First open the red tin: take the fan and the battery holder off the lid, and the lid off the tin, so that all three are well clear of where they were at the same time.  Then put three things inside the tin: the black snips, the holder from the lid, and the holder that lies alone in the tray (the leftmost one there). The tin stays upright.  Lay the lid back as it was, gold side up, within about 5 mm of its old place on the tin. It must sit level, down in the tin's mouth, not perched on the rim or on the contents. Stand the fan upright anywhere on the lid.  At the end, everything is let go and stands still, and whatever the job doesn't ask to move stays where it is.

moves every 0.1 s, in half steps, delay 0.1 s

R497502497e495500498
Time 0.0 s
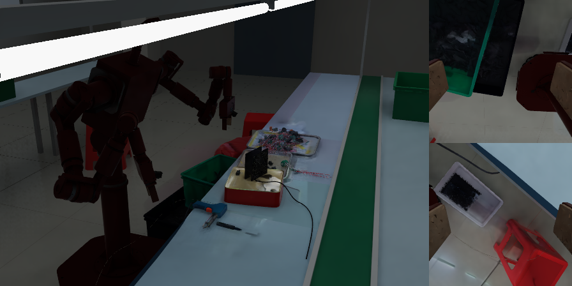C520 R446683602525596491530483406074e392670587 L516682802499600502468501405074e494664840

R491508488503504501500e483502493
R480514473503508503500e466500489
R469518460504512505500e447498483
R458522447505514507500e432494476
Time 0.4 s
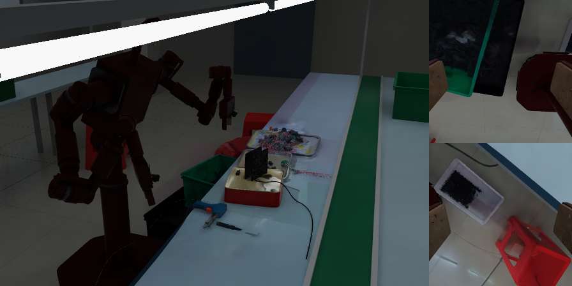C520 R442685597522597491527485405074e386670585 L516682802499600502468501405074e494664840

R444524433505516507500e413488472
R433522420505520507500e400478470
R422514409503522508500e393466469
R414504397499524509500e385448465
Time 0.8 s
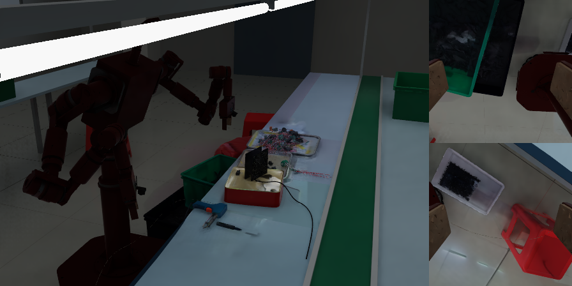C520 R430689582516598492515490402074e368666579 L516682802499600502468501405074e494664840

R409490390496524508500e385430465
R406472381491524505500e386410467
R412452379487520505500e395392468
R422428377482516504500e410372469
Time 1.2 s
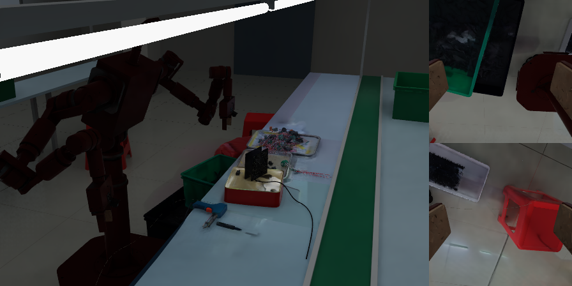C520 R410685557509599487498487401074e344649572 L516682802499600502468501405074e494664840

R439404378480512503500e430352470
R467384386475506503500e456340473
R505364396472500499500e487330475
R546352415472492499500e518326481
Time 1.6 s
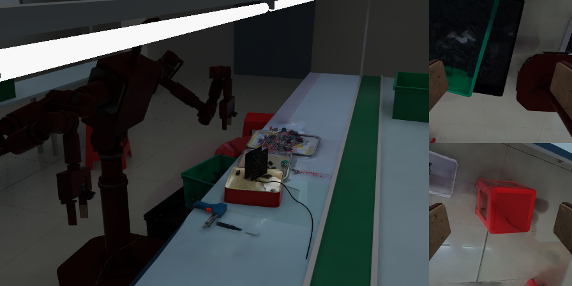C520 R401663532507595470491471405074e332618566 L516682802499600502468501405074e494664840

R591352439473484497500e552328485
R638366469477474496500e584346491
R680382503479468495500e616360496
R714410544485462495500e642384504
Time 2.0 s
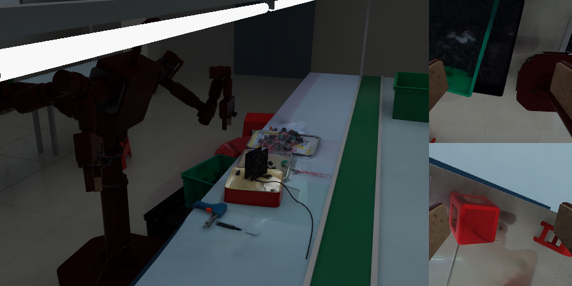C520 R424632521516588455503454411074e344584564 L516682802499600502468501405074e494664840

R738444586492456495500e662412514
R749480629499452492500e674440522
R747516670506450494500e680470533
R730550702515452495500e683498540
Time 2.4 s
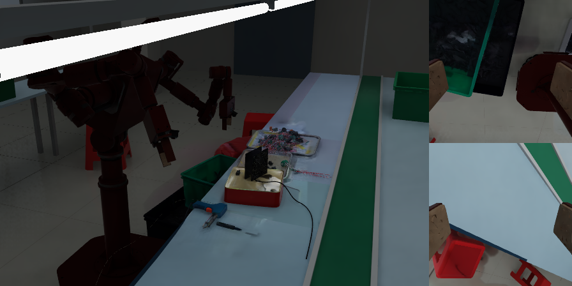C520 R475623542536585460529450419074e378567567 L516682802499600502468501405074e494664840

R706572728523454494500e671524549
R675592749528456496500e663546558
R643594761533460497500e646560564
R610598764536464500500e630572570
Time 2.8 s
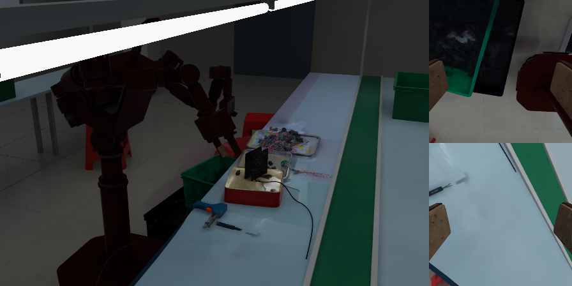C520 R518637592549587491554462425074e414572578 L516682802499600502468501405074e494664840

R579586752538470499500e608576569
R554576738539476501500e589576570
R531566716537480503500e573576567
R516550690533484503500e556568561
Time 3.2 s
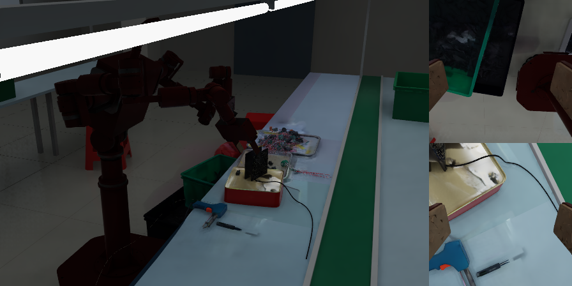C520 R534654644547584525569482430074e436588593 L516682802499600502468501405074e494664840

R505538656529490502500e540558552
R499526621525492504500e528546543
R497518586518494504500e520534531
R498510547509498501500e511520517
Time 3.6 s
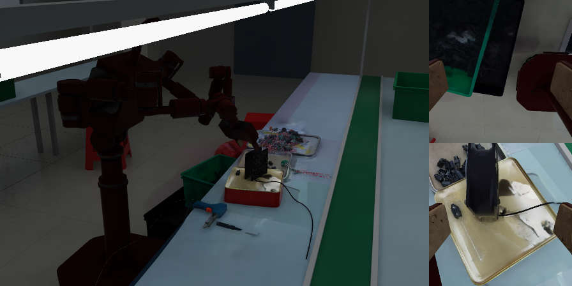C520 R536662675543578545575498434074e444599603 L516682802499600502468501405074e494664840

R498504518e504508505
R499500504
hold
hold
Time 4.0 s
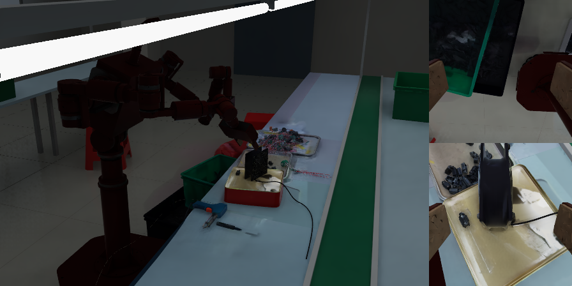C520 R536662679542577547575499434074e446601605 L516682802499600502468501405074e494664840

hold
R507508508e506508511
R526526525e517524536
R541548543502496499500e526542565
R541566555e528554583
R534574558501498502500e521554588
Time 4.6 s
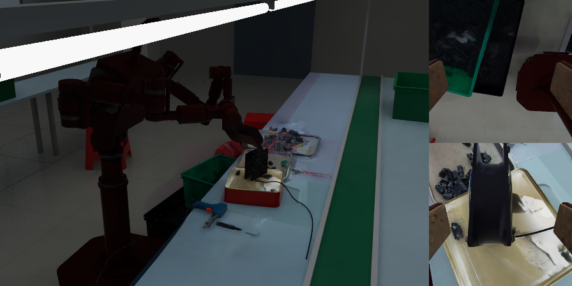C520 R541668683542577548576499435074e449606612 L516682802499600502468501405074e494664840

R521568548e513544578
R507546531501498502500e507528549
R501518515e503512520
R499504504
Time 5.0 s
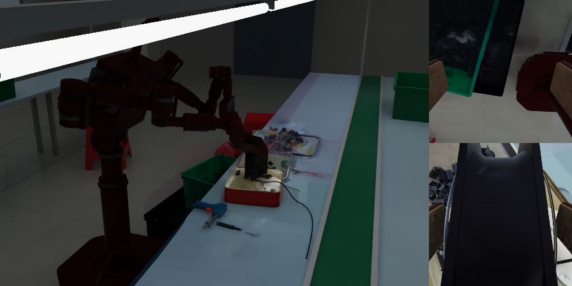C520 R546681693541577549577500436074e452615628 L516682802499600502468501405074e494664840

hold
hold
hold
R499500498500500500460
R500500500500500500460
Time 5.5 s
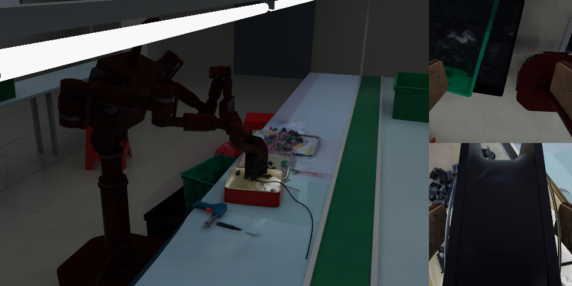C520 R546681694541577549577500436061e452616629 L516682802499600502468501405074e494664840

R501500502500500500460
R501500497500500500460
R500500500500500500460
R500500500500500500460
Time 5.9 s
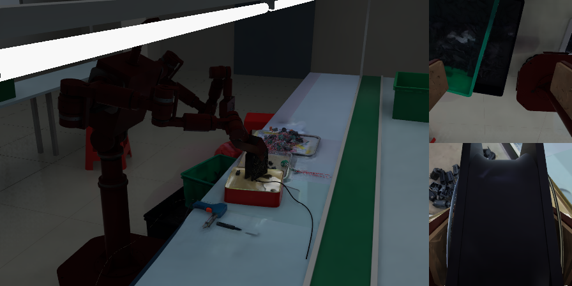C520 R546681694541577550577500436046e452615629 L516682802499600502468501405074e494664840

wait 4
R500494500
R500486500
R500478500
R500474500
R500472500
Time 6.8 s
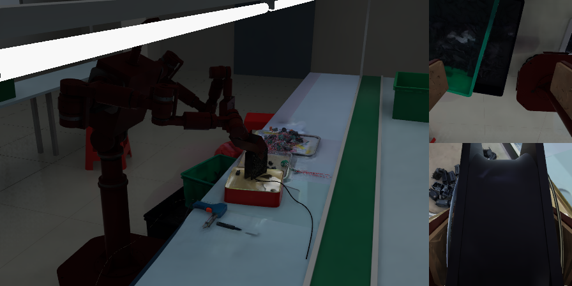C520 R546680694540577549577500437046e452614628 L516682802499600502468501405074e494664840

R500484500
R502496499
hold
hold
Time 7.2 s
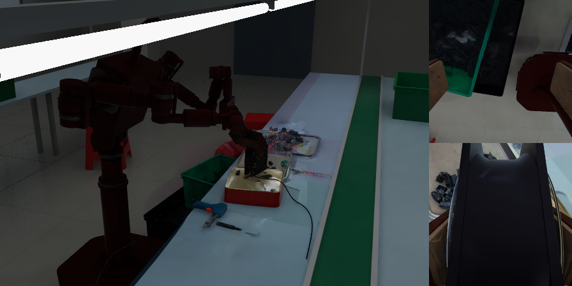C520 R546676693540577549577500437046e452612627 L516682802499600502468501405074e494664840

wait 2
R502490471500502500490e497496480
R508468397498508501490e487484435
R509440320498512501490e473474391
R502420287500514500490e458468373
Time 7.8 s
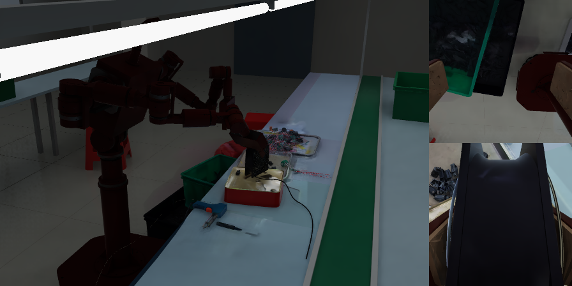C520 R546672679541578548575501434046e450610619 L516682802499600502468501405074e494664840

R489418304502514499490e450468386
R488442366501510497490e461478423
R495476444e483492470
R498496490
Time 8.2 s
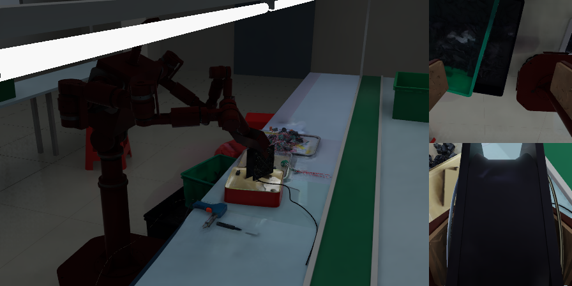C520 R545658645546577544569500428046e442605598 L516682802499600502468501405074e494664840

hold
hold
hold
R505512490e501508502
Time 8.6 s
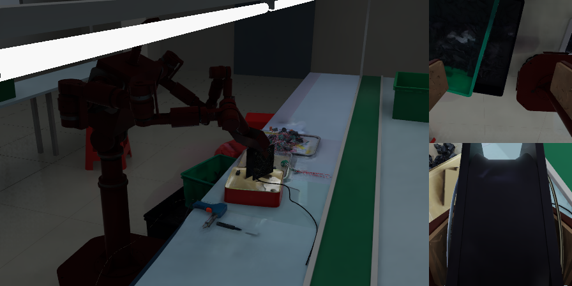C520 R545658644546577545569500428046e442605598 L516682802499600502468501405074e494664840

R512546462502502499490e500530500
R515592429502506499490e497556497
R506626406502508499490e492574496
R491642399501508502490e489578498
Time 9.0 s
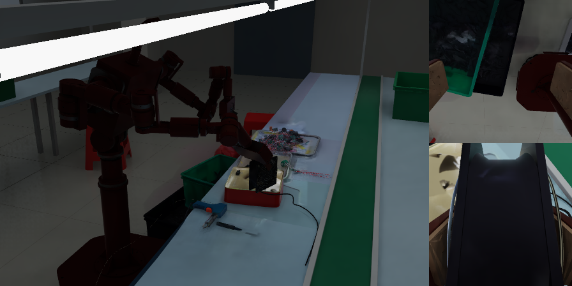C520 R547671634548576544568500427046e442613598 L516682802499600502468501405074e494664840

R481632411499508504490e490566502
R482588445499506504490e492540501
R491534480e495514498
R497504499
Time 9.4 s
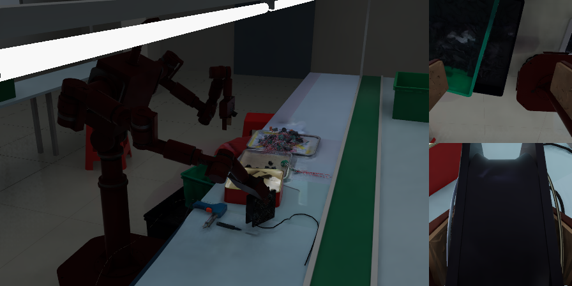C520 R544693618548577542565501424046e440625598 L516682802499600502468501405074e494664840

hold
hold
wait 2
R502508499e501504502
R500522500e503510509
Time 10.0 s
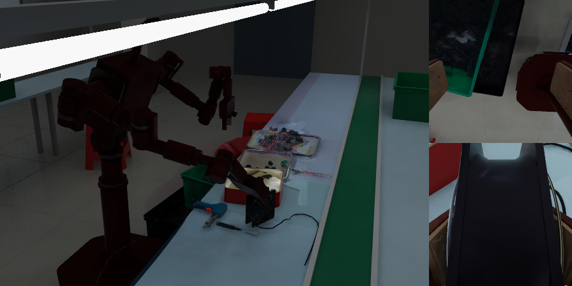C520 R544694619548577542565501424046e440625598 L516682802499600502468501405074e494664840

R498524501e501510508
R500512500e501506502
hold
hold
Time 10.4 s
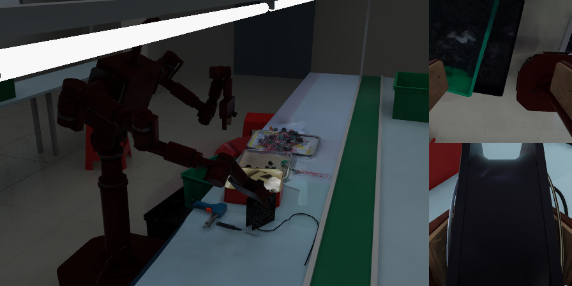C520 R545696618548577542565501424046e441626600 L516682802499600502468501405074e494664840

hold
hold
R500500500500500500529 L500500500500500500460
R500500500499500498529 L500500500500500500460
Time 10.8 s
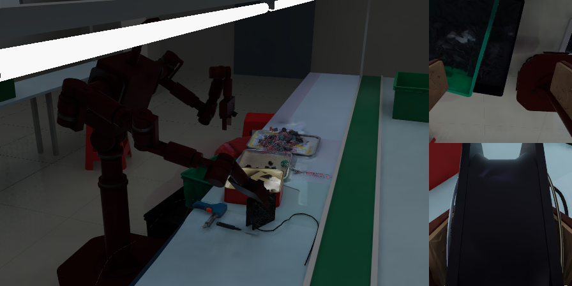C520 R545696618548577542565501424051e441627600 L516682802499600502468501405061e494664840

R500500500500500500518 L500500500500500500481
L500500500500500500492
hold
hold
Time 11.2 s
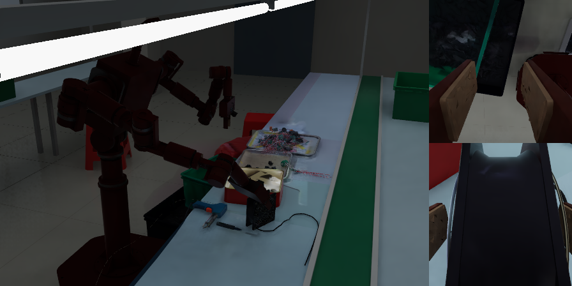C520 R545697618548577542565501424074e441627600 L516682802499600502468501405030e494664840

hold
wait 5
R498492494e493498488
R491470482499500498500e481492464
R480448469e466484440
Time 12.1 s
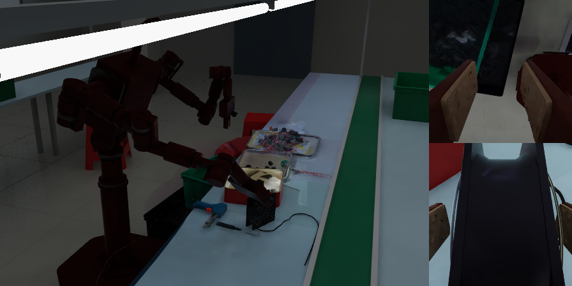C520 R544695618549577542565501424074e439626598 L516682802499600502468501405030e494664840

R467440463e456478431
R457442464e451476430
R458454471e454478442
R469472486e471486466
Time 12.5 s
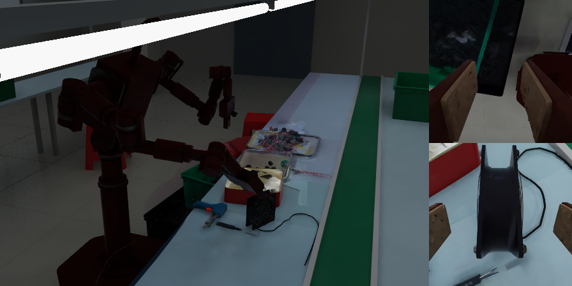C520 R537683611549576542565500424074e431622585 L516682802499600502468501405030e494664840

R488490496e490494489
R499500496
hold
hold
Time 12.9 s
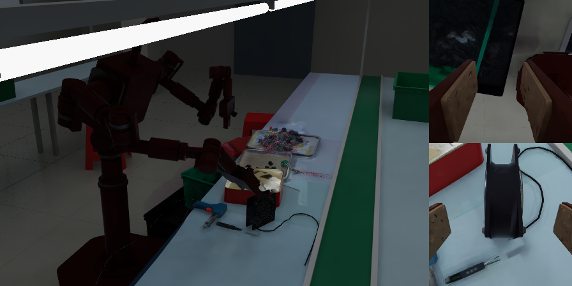C520 R534681610549576542565500424074e427621581 L516682802499600502468501405030e495664840

hold
L502500495500502500500e501500497
L504504477497508503500e506498487
L509506454493516505500e509498473
L512508432491526505500e515494460
L514510414490532508500e518490449
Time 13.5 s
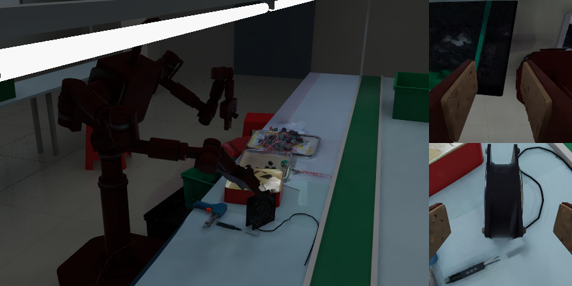C520 R534681610549576542565500424074e427621581 L517683796496600499460498408030e496663836

L516510398488536509500e521488439
L516508386488540507500e522482430
L515508376487544505500e521478424
L511508366486548503500e519474417
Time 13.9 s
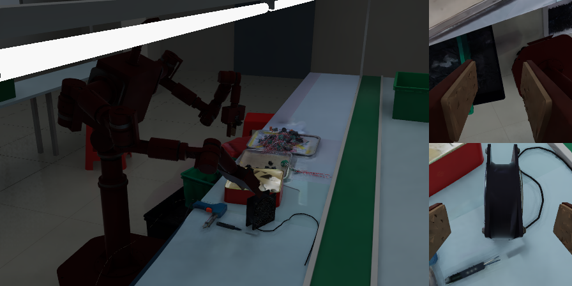C520 R534681610549576542565500424074e427621581 L521686773489599493435487425030e500660823

L509508367488548502500e516470414
L507508368489548500500e511464413
L506508368488548496500e507462413
L505506373489548493500e501460415
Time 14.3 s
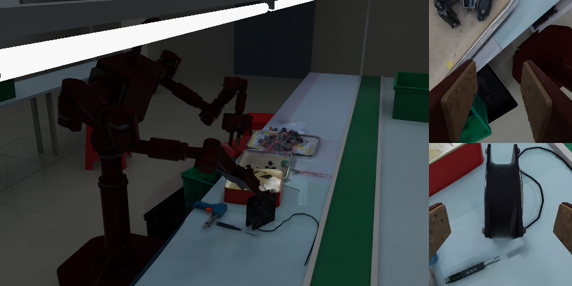C520 R534681610549576542565500424074e427621581 L523688744484598488412481456030e503653805

L505506383492546490500e498456418
L503502390493544488500e493456422
L506502406493540488500e489458429
L507502419495536487500e486462439
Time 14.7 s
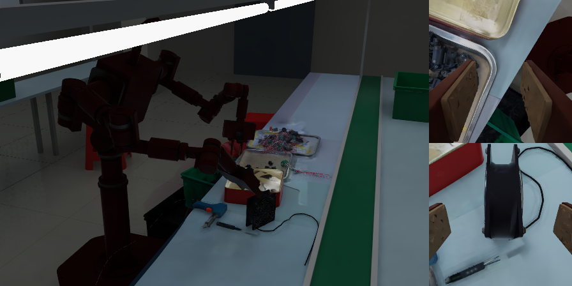C520 R534681610549576542565500424074e427621581 L524689719488598487401486491030e502644787

L508500429497532486500e487464445
L509498442497528486500e486468454
L507498455498522488500e487476464
L506498468499514492500e490482474
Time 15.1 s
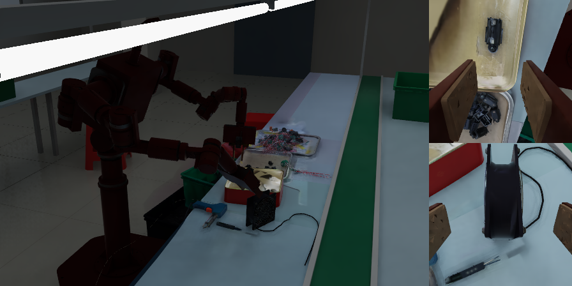C520 R534681610549576542565500424074e427621581 L526690705494599487401496515030e500637776

L502498482501508496500e495488485
L502498493e498496494
hold
hold
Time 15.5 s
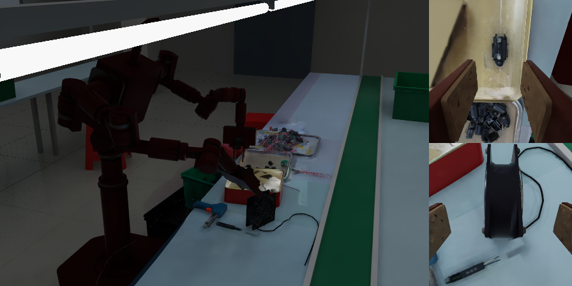C520 R534681610549576542565500424074e427621581 L527689702497599488402499520030e498635773

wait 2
L498526494e496508499
L496576482e484520491
L496584484e481522490
L498540494e490512497
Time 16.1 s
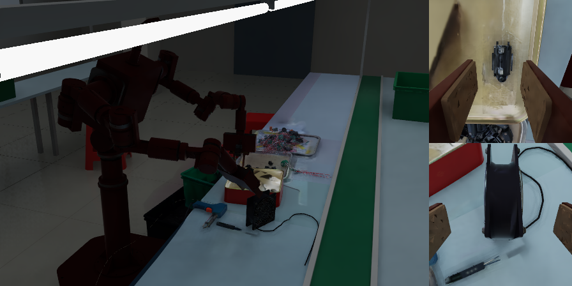C520 R534681610549576542565500424074e427621581 L527696700497599487402500520030e497636772

L497506499
hold
hold
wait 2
R500500500501500502460 L502500499500500500470
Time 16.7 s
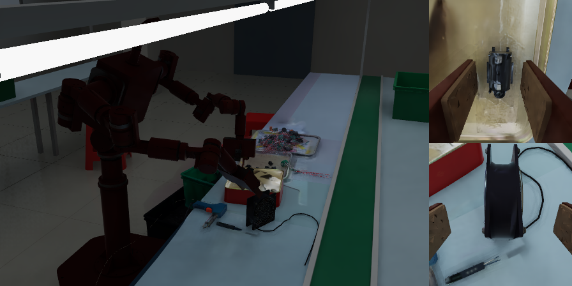C520 R534681610549576542565500424074e428621581 L526702699497599487402499521030e495638771

R500498500501500502460 L500500500500502500470
R500498500500500500479 L500500500500502500487
R500500500500500500489 L500502500500500500487
L500500500500500500487
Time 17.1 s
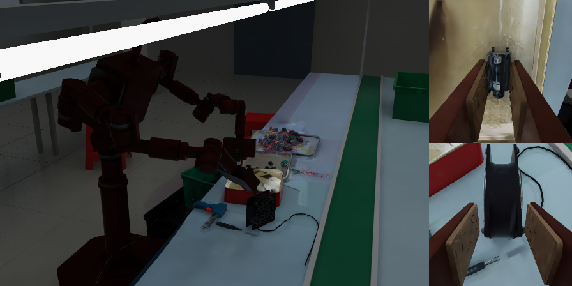C520 R534680610549577542565501424030e428620581 L526702699497599487402499521013e495637771

hold
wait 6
L508490504498496501490e509502512
L526462518494486500490e527496533
L545426537488474502490e547490560
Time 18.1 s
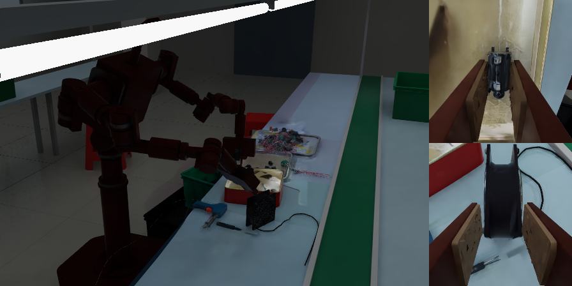C520 R534680610549577542565501424027e428620581 L527700699497599486402500519013e497637773

L564396560486464503490e559480581
L571376579483460500490e563474596
L566372589482462498490e557472605
L552382590484466497490e543472595
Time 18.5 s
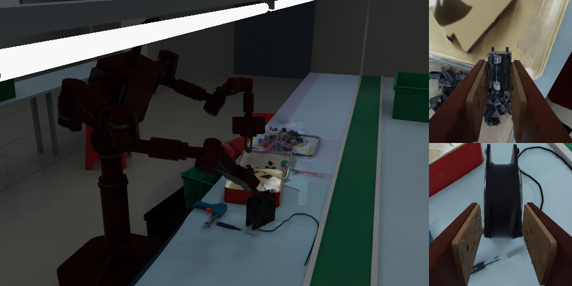C520 R534680610549577542565500424027e428620581 L539677712501596474400499492013e508633790

L536404576488472496490e530478576
L520440550492484496490e518484549
L507480521497494499490e505494519
L501496504
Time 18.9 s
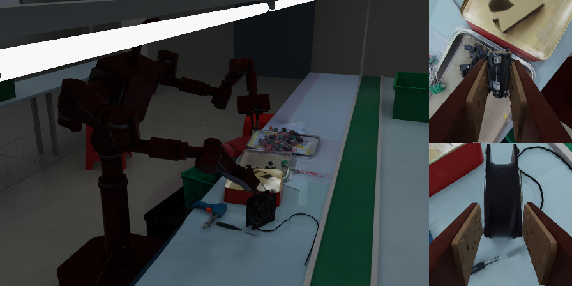C520 R534680610549577542565500424027e428620581 L547659726509594467403500474013e514629804

hold
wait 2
R498502518499496503500e506498504
R493508569494486506500e523494523
R484514627486474514500e544490546
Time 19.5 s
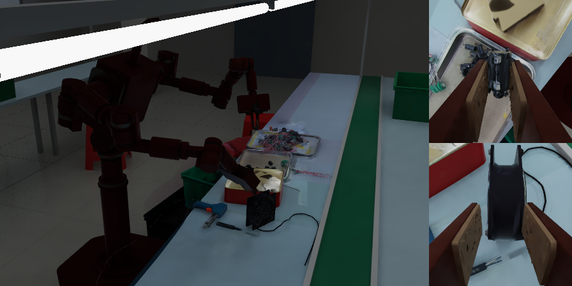C520 R534681613546578542567501426027e430620583 L547659726509594467403500474013e515629805

R471518666479464518500e562482571
R456516684471460519500e566476589
R445512684462458518500e568470605
R439508667455458512500e561466616
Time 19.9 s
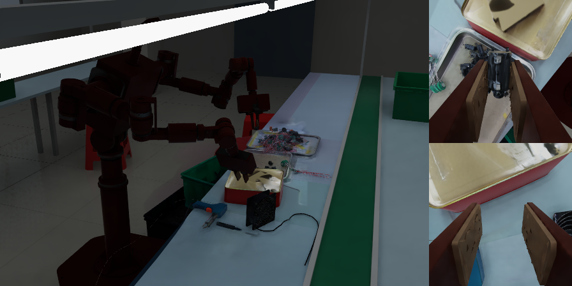C520 R526685648524590536584499445027e441616598 L547659726509594467403500474013e515629805

R440500639453464504500e550464614
R448494615453470498500e538464612
R460490583457476494500e525470599
R471488561468480493500e515478577
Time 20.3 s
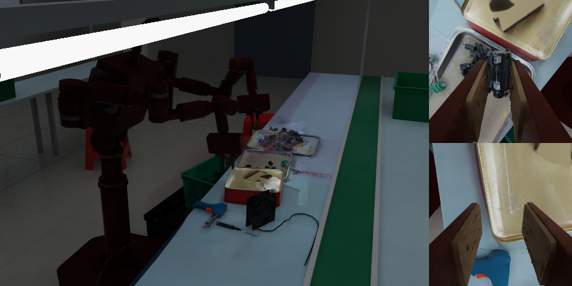C520 R514684676516599507594487470027e451609621 L547659726509594467403500474013e515629805

R483490536482488496500e506486547
R495496515493496498500e502494518
hold
hold
